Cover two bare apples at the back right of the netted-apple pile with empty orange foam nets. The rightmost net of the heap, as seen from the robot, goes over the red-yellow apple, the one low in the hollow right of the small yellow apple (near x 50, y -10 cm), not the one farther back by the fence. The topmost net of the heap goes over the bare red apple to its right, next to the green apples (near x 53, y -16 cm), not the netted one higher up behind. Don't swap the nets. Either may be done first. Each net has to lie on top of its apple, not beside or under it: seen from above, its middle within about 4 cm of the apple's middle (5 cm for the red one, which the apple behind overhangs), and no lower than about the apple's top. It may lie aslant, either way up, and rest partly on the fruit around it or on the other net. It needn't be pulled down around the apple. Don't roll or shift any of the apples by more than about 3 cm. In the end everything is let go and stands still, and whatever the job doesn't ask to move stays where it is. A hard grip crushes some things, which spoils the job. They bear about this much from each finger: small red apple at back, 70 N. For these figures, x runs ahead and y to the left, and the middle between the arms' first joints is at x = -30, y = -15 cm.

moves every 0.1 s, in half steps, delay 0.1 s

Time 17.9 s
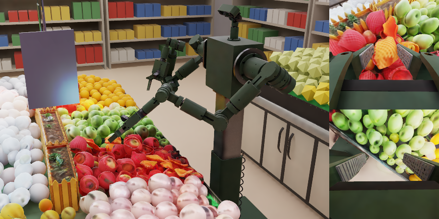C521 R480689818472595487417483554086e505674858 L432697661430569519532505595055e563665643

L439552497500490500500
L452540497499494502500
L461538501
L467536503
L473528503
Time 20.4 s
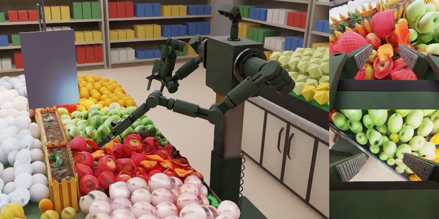C521 R480689818472595487417483554086e505674858 L422700659427567515523503597064e558659645

L539434491509494503521
L533444491508496503521
L526458492506496502516e507508488
L517472494504496501505
L508488496
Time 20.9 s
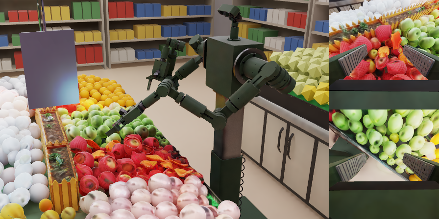C521 R480689818472595487417483554086e505674858 L432684657425564517520496598084e562665643

hold
hold
hold
hold
hold
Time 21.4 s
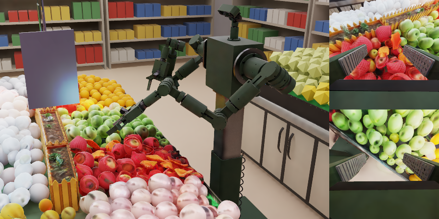C521 R480689818472595487417483554086e505674858 L432683657425564517519496598084e562665643

hold
hold
hold
hold
hold
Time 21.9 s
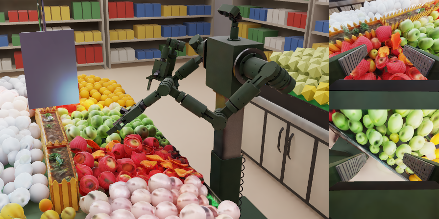C521 R480689818472595487417483554086e505674858 L432683657425564517519496598084e562665643

hold
hold
hold
hold
hold
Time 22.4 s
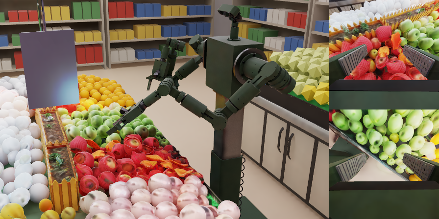C521 R480689818472595487417483554086e505674858 L432683657425564517519496598084e562665643

done
